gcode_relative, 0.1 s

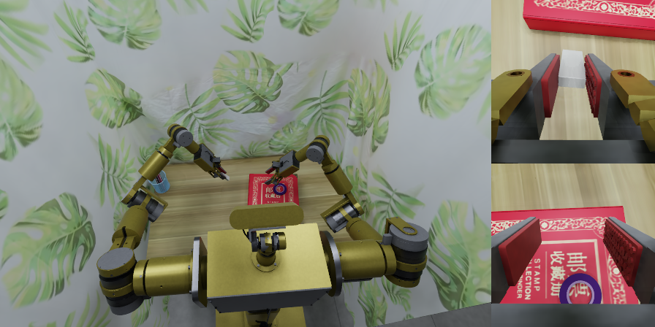R 493 -83 190, 10 56 -82, 98 -18 0, 53. L 528 134 193, -6 -46 -89, -100 6 4, 21. Camera -193 46 1306, 57 -2 -82, -7 -100 -3

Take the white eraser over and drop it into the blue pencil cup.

T1 G91 G1 X-0.5 Y-0.8 Z0.9 A0.0 B0.0 C0.0 S58.5
T2 G91 G1 X1.1 Y4.7 Z-0.4 A1.0 B0.0 C0.1 S15.4
